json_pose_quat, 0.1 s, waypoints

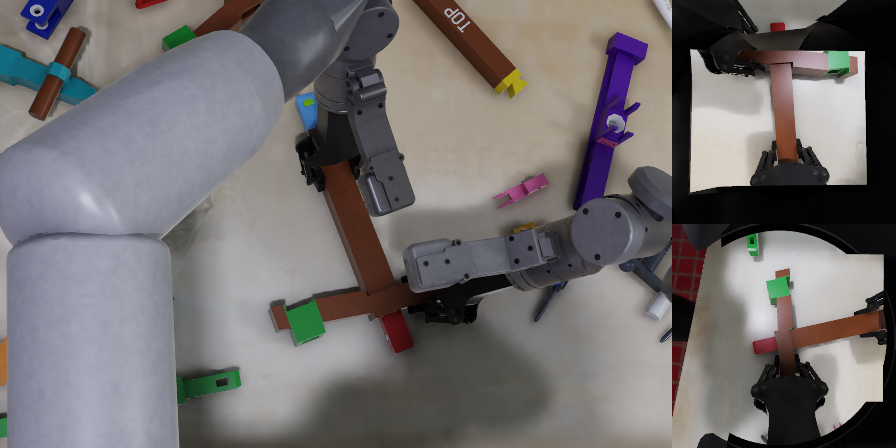R 309 -45 19, -11 49 -87, 98 21 0, 26. L 439 46 20, -31 -13 -94, -38 93 0, 34. Camera 178 198 848, 24 -18 -96, 1 -98 18
{"right": {"position": [0.309, -0.045, 0.019], "rotation": [0.202, -0.606, -0.752, -0.163], "gripper": 0.026}, "left": {"position": [0.439, 0.046, 0.020], "rotation": [0.168, 0.189, -0.967, 0.034], "gripper": 0.034}}

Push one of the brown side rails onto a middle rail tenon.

{"right": {"position": [0.312, -0.045, 0.019], "rotation": [0.203, -0.603, -0.753, -0.166], "gripper": 0.021}, "left": {"position": [0.439, 0.046, 0.019], "rotation": [0.165, 0.195, -0.966, 0.034], "gripper": 0.022}}
